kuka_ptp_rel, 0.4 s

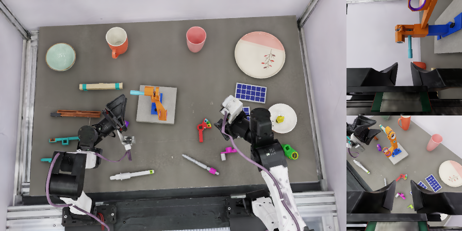R joints 11 59 59 -34 -28 -20, 285 -182 248, 62 61 -50, 70 -71 0, 43. L joints -9 103 25 81 44 90, 394 150 161, 60 -80 3, 4 0 -100, 39. Camera -14 -11 1441, 26 -1 -97, -5 -100 0

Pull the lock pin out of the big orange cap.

R: GRIP(43.7)
L: PTP_REL {A1 -0.41, A2 0.83, A3 0.97, A4 -0.72, A5 -0.95, A6 0.10}
L: GRIP(38.3)
